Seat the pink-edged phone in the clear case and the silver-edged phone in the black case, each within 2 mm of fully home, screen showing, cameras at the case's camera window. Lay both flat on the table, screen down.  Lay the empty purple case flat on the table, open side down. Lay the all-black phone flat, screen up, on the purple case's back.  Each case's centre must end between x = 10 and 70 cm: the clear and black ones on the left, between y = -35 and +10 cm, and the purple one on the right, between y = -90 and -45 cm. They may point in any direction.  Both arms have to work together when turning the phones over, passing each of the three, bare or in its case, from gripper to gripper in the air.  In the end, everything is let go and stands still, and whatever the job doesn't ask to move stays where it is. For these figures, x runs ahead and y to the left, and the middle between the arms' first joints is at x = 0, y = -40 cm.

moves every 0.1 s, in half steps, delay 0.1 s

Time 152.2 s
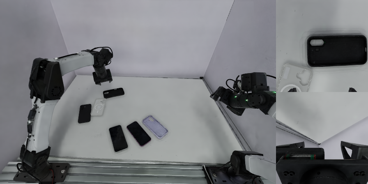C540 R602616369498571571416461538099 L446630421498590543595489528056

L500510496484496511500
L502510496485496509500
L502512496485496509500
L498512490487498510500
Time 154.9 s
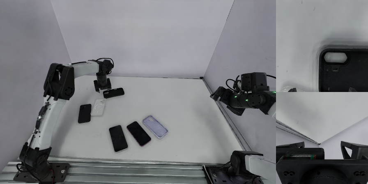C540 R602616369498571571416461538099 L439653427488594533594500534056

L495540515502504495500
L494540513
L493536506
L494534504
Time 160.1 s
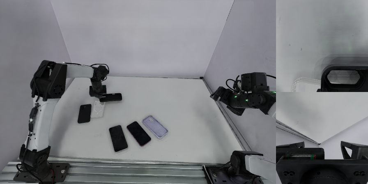C540 R602616369498571571416461538099 L434656413492596528598503518001

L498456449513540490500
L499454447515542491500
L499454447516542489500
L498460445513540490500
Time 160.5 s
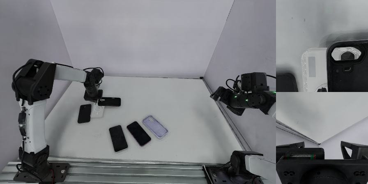C540 R602616369498571571416461538099 L431656400499596529600501498000

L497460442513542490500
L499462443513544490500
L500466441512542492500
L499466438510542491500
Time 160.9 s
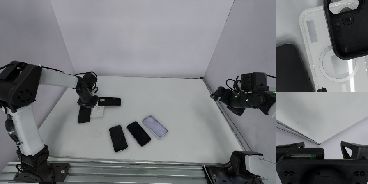C540 R602616369498571571416461538099 L429655389505596529598500482000

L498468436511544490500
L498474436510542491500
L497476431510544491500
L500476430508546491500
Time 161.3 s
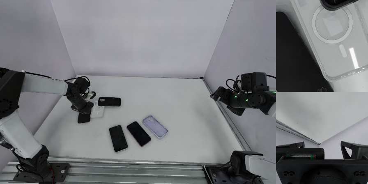C540 R602616369498571571416461538099 L426654377511595528594499465000

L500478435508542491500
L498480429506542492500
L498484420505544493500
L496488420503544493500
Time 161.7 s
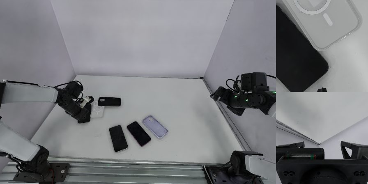C540 R602616369498571571416461538099 L424653366518594528586499448000

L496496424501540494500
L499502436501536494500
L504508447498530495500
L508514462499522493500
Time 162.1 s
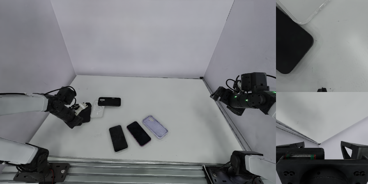C540 R602616369498571571416461538099 L422653356522594525576500435000

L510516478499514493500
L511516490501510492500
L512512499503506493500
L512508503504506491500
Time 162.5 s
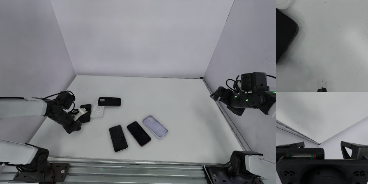C540 R602616369498571571416461538099 L421657352523595522572498430000

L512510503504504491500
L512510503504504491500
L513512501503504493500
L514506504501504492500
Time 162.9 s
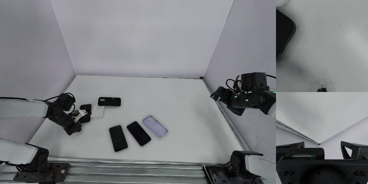C540 R602616369498571571416461538099 L421660351523595522571499430000

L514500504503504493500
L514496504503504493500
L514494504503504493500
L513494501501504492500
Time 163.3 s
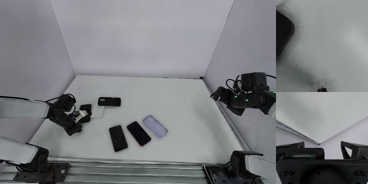C540 R602616369498571571416461538099 L421661352523595522571499430000

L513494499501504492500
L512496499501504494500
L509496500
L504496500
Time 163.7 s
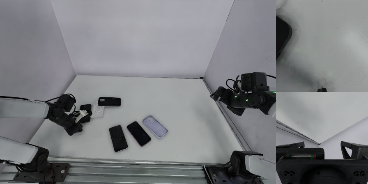C540 R602616369498571571416461538099 L422661352526594522571497429000

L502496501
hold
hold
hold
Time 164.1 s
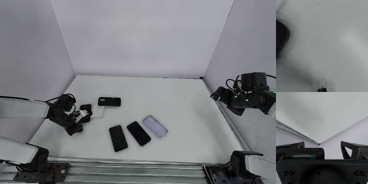C540 R602616369498571571416461538099 L423660352527594522570497429000

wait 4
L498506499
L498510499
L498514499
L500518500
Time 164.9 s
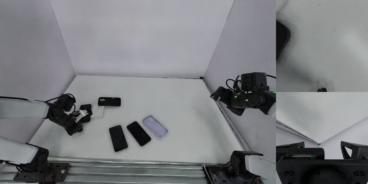C540 R602616369498571571416461538099 L423660352527594523570497428000

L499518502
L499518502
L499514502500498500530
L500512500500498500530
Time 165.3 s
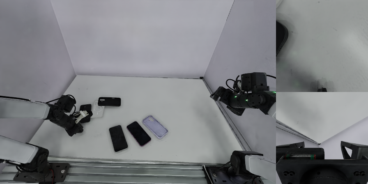C540 R602616369498571571416461538099 L423662352527593523570497428003

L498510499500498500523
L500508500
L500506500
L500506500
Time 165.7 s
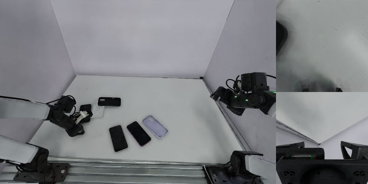C540 R602616369498571571416461538099 L423662352527593523570497428029

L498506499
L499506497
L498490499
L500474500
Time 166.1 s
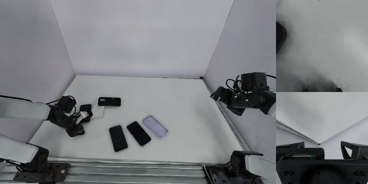C540 R602616369498571571416461538099 L423663352527593523570497428029

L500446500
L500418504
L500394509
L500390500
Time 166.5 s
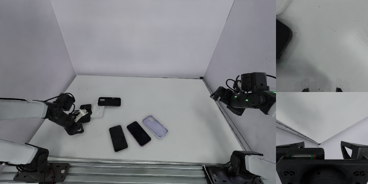C540 R602616369498571571416461538099 L423656353528593524570498429029

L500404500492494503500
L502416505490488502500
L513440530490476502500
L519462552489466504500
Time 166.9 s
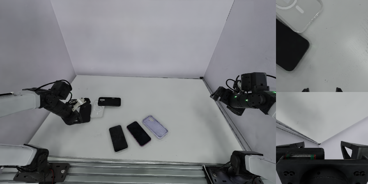C540 R602616369498571571416461538099 L424641357528592527572498431029

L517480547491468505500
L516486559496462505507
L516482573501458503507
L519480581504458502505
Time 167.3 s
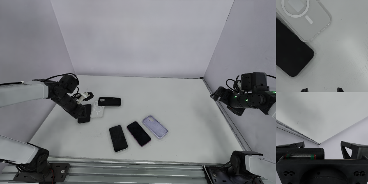C540 R602616369498571571416461538099 L427640363523594525581495442034

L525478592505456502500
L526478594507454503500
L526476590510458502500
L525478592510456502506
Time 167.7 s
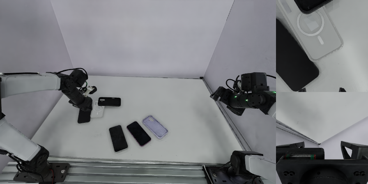C540 R602616369498571571416461538099 L431640375518595527591495458036

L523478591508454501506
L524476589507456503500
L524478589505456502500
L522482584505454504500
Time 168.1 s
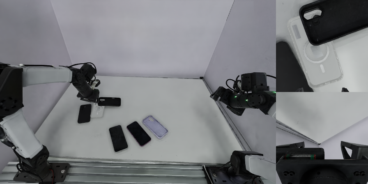C540 R602616369498571571416461538099 L436639389513594532597495476042

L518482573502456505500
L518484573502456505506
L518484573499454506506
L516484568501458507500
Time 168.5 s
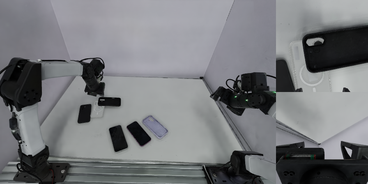C540 R602616369498571571416461538099 L441638402507594534600494495045

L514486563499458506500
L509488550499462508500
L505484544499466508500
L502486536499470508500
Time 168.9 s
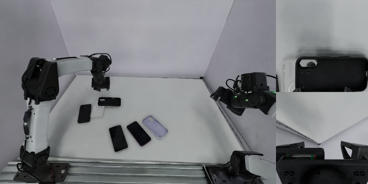C540 R602616369498571571416461538099 L445638413501594535599494513047

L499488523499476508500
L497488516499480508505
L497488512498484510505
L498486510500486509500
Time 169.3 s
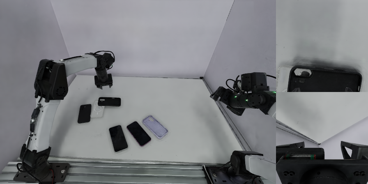C540 R602616369498571571416461538099 L447638419498594534597494524050

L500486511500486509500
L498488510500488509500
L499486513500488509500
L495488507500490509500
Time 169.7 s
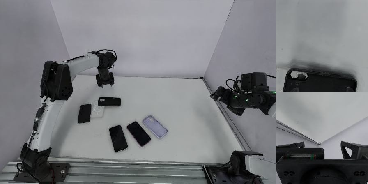C540 R602616369498571571416461538099 L448637422496594534596494529052

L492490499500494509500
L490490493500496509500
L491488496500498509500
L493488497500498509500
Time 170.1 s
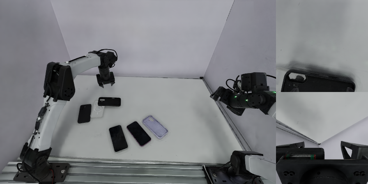C540 R602616369498571571416461538099 L448637423495594533595494531052

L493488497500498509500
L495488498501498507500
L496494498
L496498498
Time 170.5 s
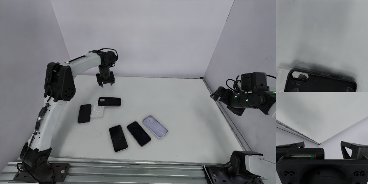C540 R602616369498571571416461538099 L448636422492594533595497532052

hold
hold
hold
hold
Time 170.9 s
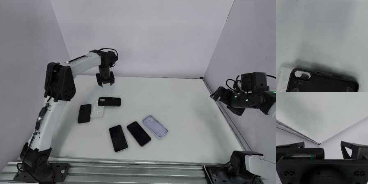C540 R602616369498571571416461538099 L447636422490594533595498532052

L502500501500508500500
L503500497499516502500
L505498493497532503506
L506498487493546506506
L507494484493556506508
L512486483494562504500
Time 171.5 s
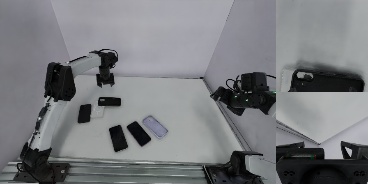C540 R602616369498571571416461538099 L447638421490595531598503521058

L514476484495564502506
L516462488498566499500
L516454488499568497506
L515456485498568499500
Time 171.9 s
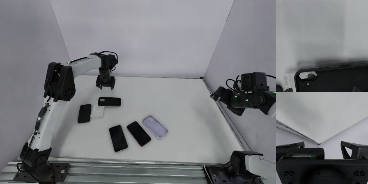C540 R602616369498571571416461538099 L448641418494596527599508494065

L514458482498568499507
L513464480496566500500
L510466476494566499506
L510464476494566499500
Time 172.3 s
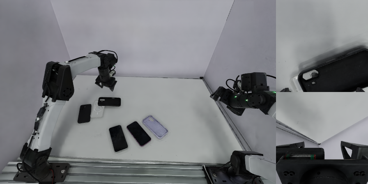C540 R602616369498571571416461538099 L450639417498597525593510466072

L509464475494566499506
L509460475494566499505
L508458477494566499507
L508456477495566498500
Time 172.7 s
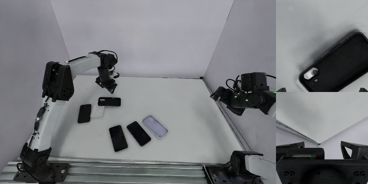C540 R602616369498571571416461538099 L451640414501598519579511440079

L509456480495566498506
L508462477494566499500
L508464477492566499506
L508470477492566499500
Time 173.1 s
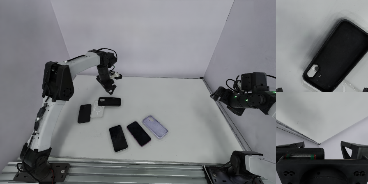C540 R602616369498571571416461538099 L451637412503599515559510420086

L509478474489566500507
L509486474487566501500
L510492472486566503506
L511498470484566502500
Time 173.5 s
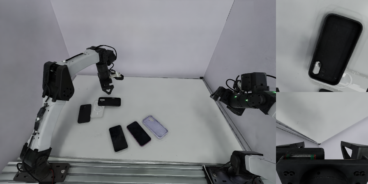C540 R602616369498571571416461538099 L452633411504599512534510407094

L510504467483558504500
L508504471484550502500
L508502477487536499500
L509502480489524495500
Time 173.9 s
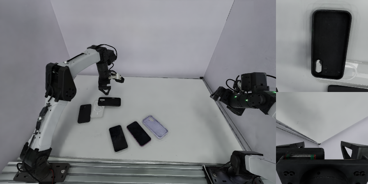C540 R602616369498571571416461538099 L451633409501600507511507401096

L511502481492516494500
L512500483492510492500
L513502486492508492500
L512502483492506492500
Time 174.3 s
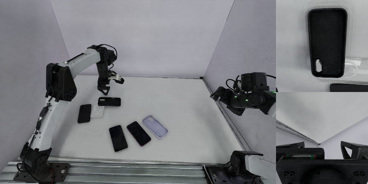C540 R602616369498571571416461538099 L451633409501600506505506400096

L510500487493506495500
L507500490495504496500
L503500493
L502500496
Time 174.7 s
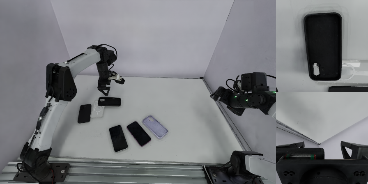C540 R602616369498571571416461538099 L452633408504600504503503400096

hold
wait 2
L502520501498498505500
L505540502496496509500
L509568504494492515500
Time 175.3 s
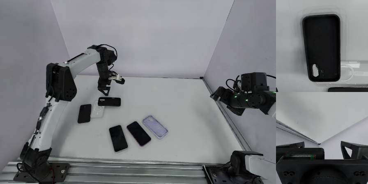C540 R602616369498571571416461538099 L453633407505600503502503400096

L512590507492490518500
L510588513496486520500
L507584518498486519500
L505578524504486517500
